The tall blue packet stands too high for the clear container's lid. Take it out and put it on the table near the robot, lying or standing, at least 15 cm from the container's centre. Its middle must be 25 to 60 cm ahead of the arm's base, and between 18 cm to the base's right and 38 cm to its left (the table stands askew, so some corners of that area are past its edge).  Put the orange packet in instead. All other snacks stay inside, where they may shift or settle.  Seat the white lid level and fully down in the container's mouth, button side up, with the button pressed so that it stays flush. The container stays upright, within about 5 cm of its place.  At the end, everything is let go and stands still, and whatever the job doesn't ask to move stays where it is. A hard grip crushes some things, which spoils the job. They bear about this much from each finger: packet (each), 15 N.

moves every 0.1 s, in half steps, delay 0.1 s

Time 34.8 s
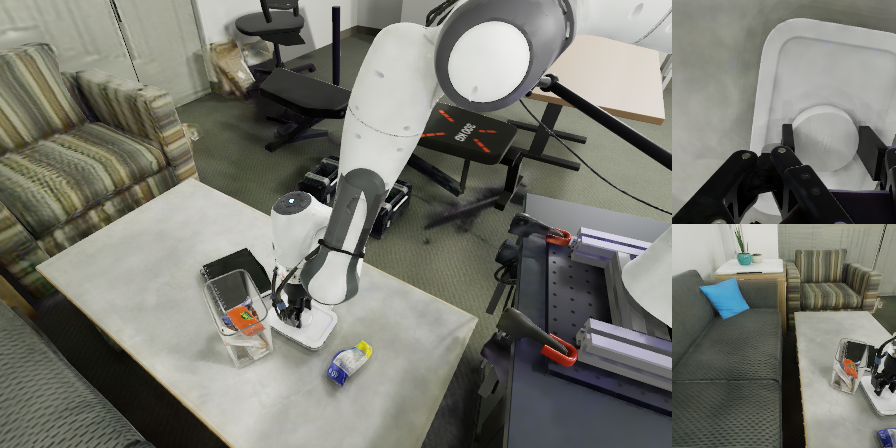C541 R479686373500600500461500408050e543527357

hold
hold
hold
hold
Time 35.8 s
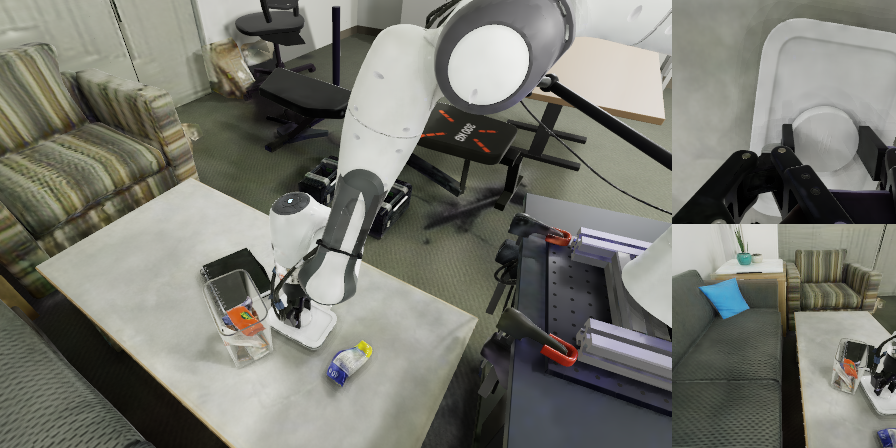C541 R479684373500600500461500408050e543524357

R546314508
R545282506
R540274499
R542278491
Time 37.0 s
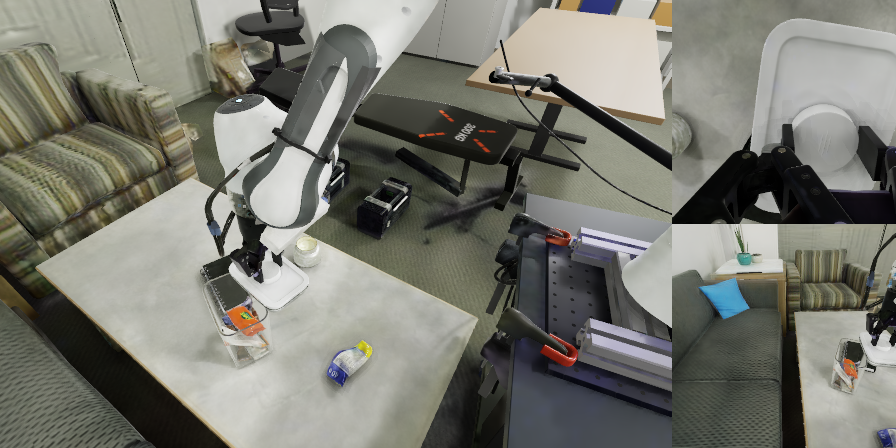C541 R460640366500600498435499424050e544494349

R398526489504538499490
R422520502503528501490
R451508513503518501490
R471500517503512501490
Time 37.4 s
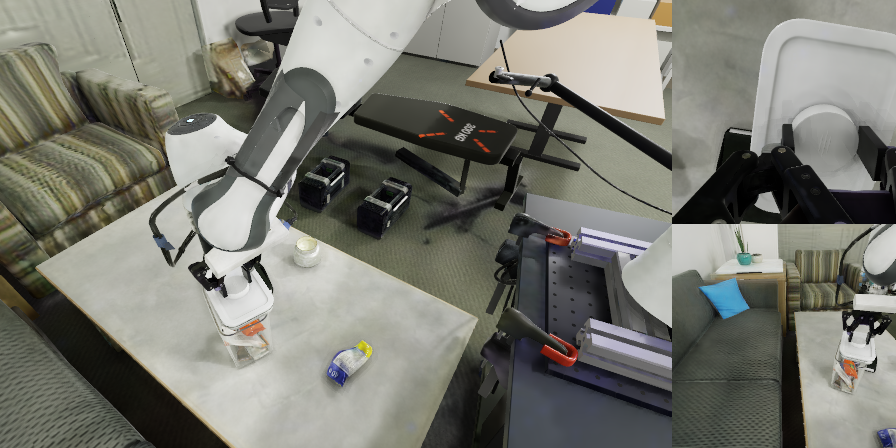C541 R448644362500600499424499435050e540506345

R485492517502508499490
R493488514502506499490
R496486512502506499490
R498486511502506499490
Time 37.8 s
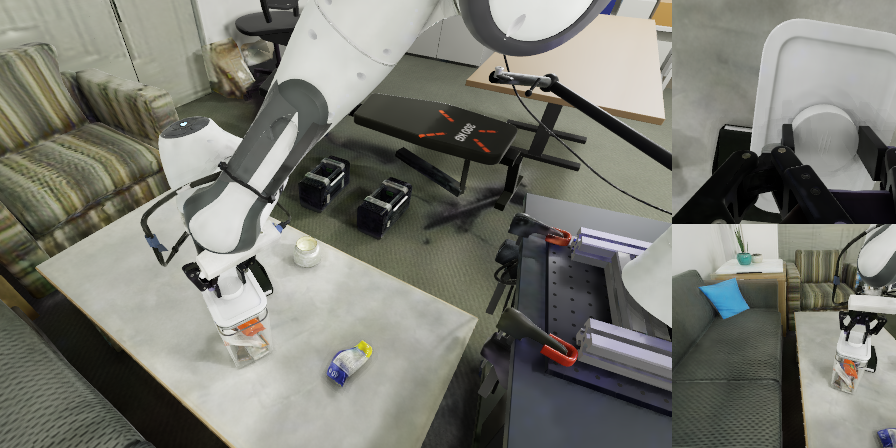C541 R446645363500600499423499436050e539509344

R501488509
R502490506
R504492502
R504494499
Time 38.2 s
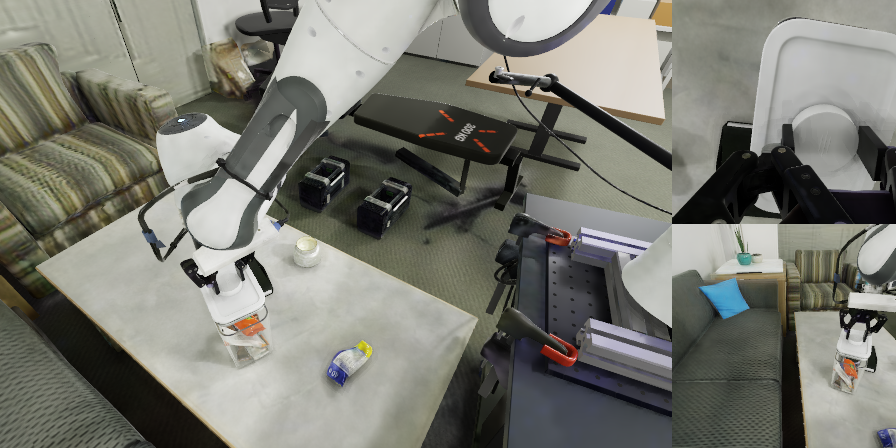C541 R445644364500600499422499437050e539509345

R504494499
R504494499
R504494499
R504496499
R504496499
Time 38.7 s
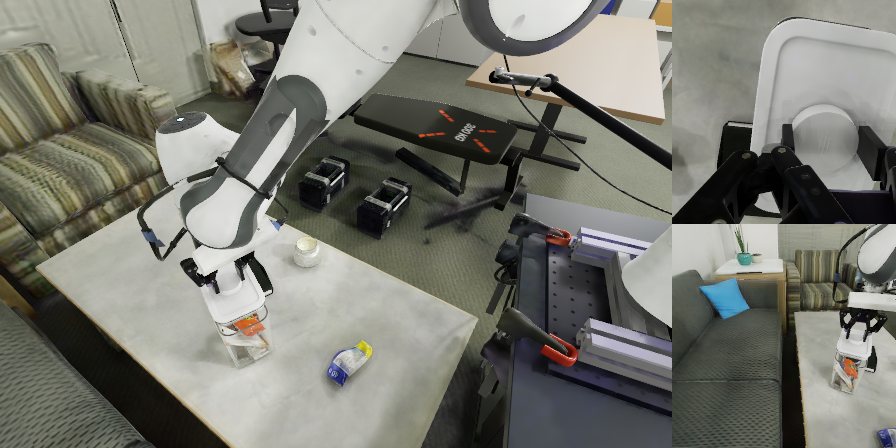C541 R445644364500600499422499438050e539509345

R504498499
R506500498
R506500498
R504500499
hold
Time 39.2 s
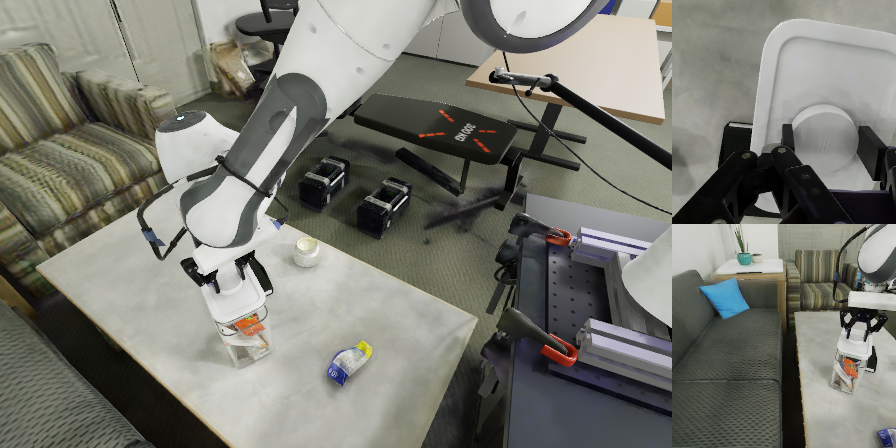C541 R446643364500600499422500438050e539508345

hold
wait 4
R498516497
R497530492
R497538492
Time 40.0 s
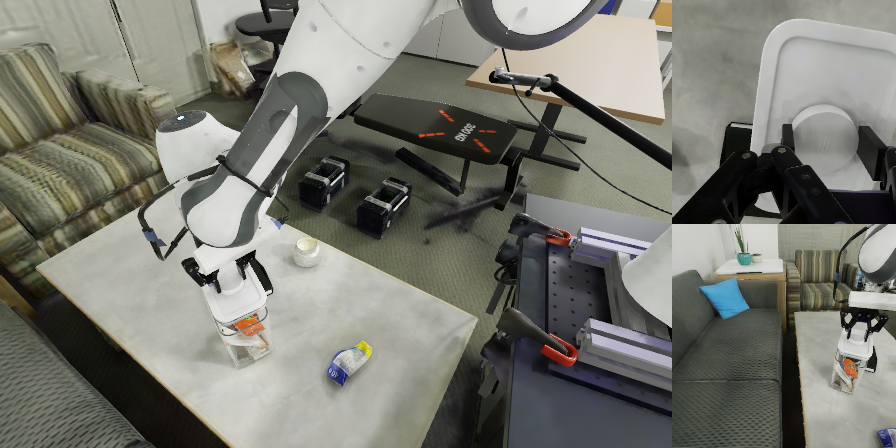C541 R447643364501600499422500437050e539508344

R494544494
R492548498
R485550503
R479548504
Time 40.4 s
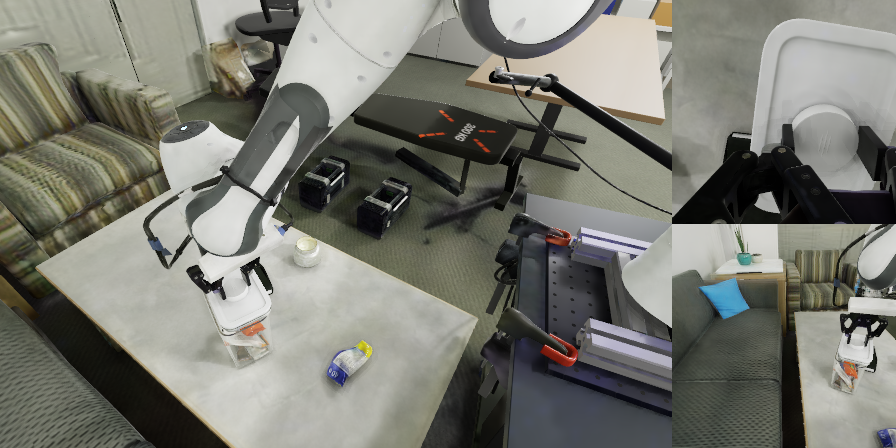C541 R449648363503600499422501437050e539510344

R476548504502500506490
R474540505502500506490
R476534504502500506490
R479532504
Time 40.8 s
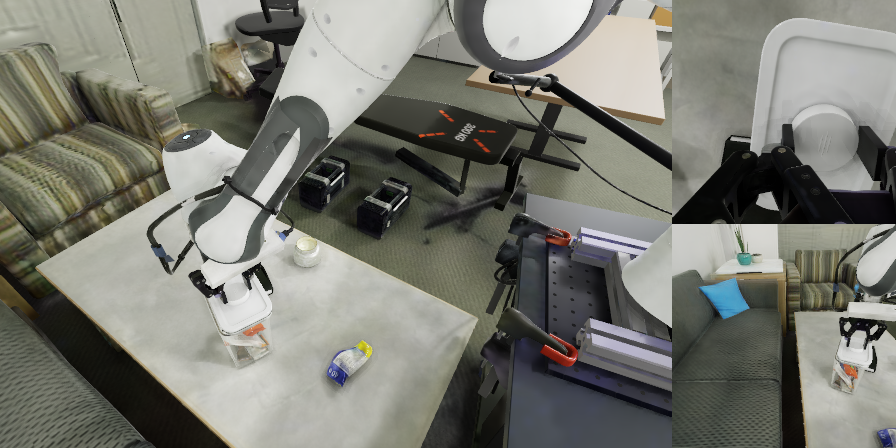C541 R448650363502600499422501437050e539512344

R481530503
R482530505
R482528505
R483524504
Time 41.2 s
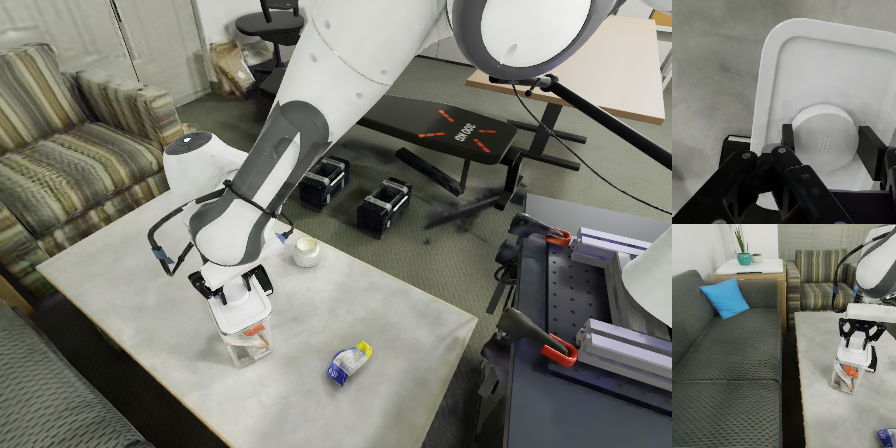C541 R447651363501600500422501437050e539514344

R488516503
R492512503
R494508502
R496504501
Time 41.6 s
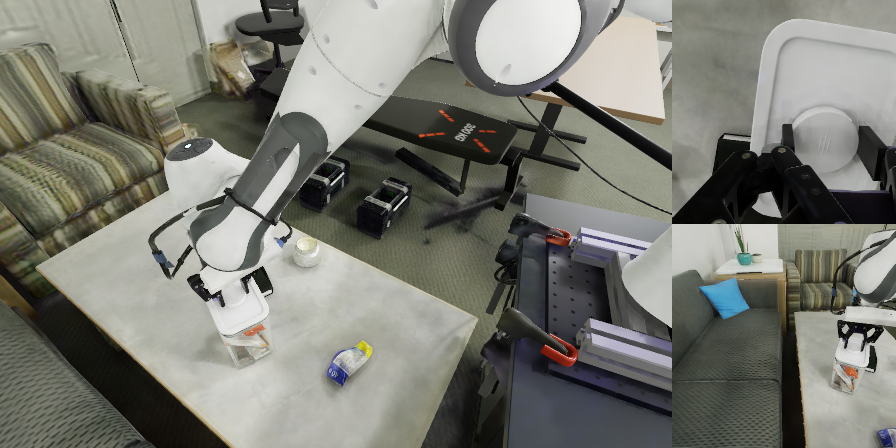C541 R446654363500600500422500437050e539517344

hold
hold
R500496500
R500496500
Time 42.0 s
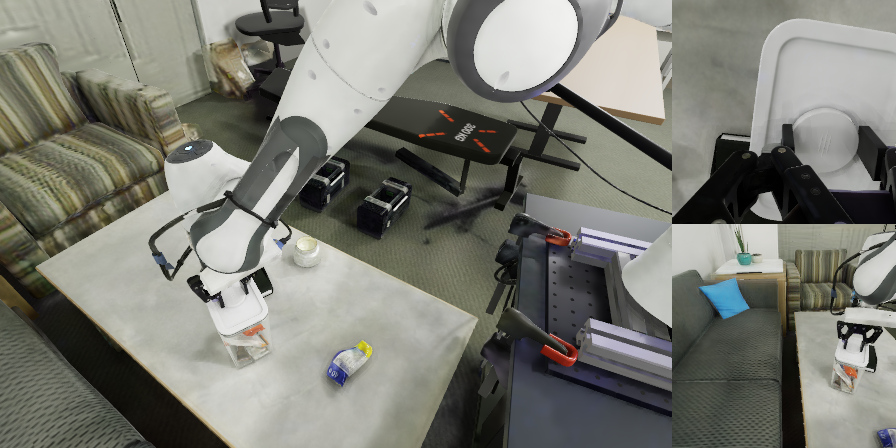C541 R446654363500600500422500437050e539518344

R500496500
R500496500
R500496500
R500496500
R500496500
R500496500500500500514
R500496500500500500513
R500496500500500500513
R502496499500500500507
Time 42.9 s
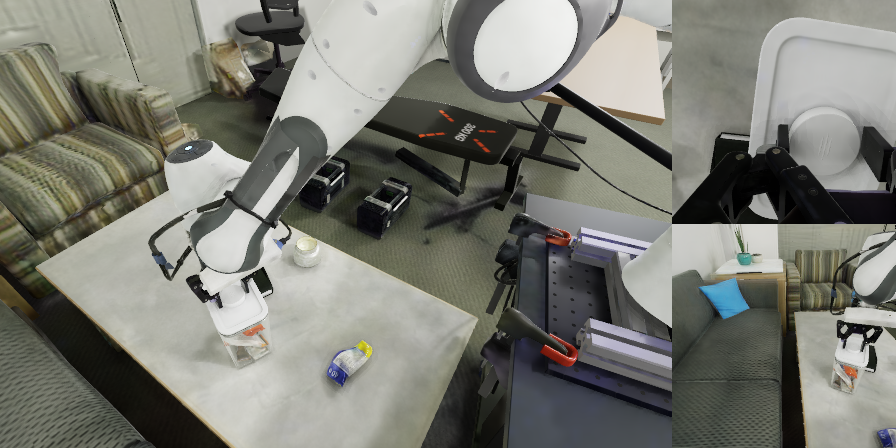C541 R445654363499600500422500437064e539518344

R504496499
R504496499
R504498499
R504498499
R504498499
R504498499
R504498499
R506480501
R504462502
R505452504
R508446504
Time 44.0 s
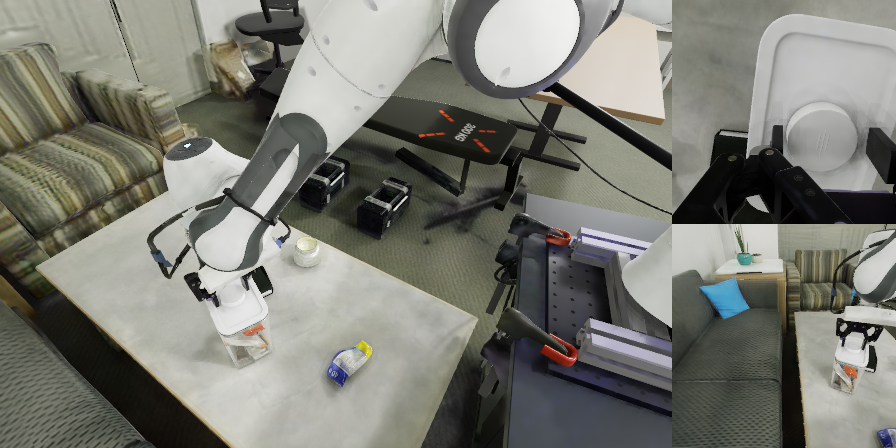C541 R444651364499600500422499437063e539516344

R511460502
R514474500
R516490499499500496460
R516500499499500496460
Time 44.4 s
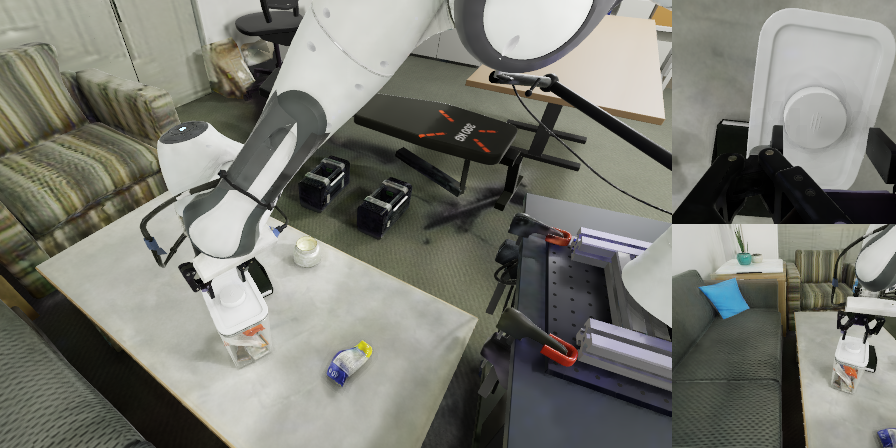C541 R444646364498600500422499437060e539512344

R514516500499500496460
R510528501498500497460
R507540500499500498460
R503552501499500498470
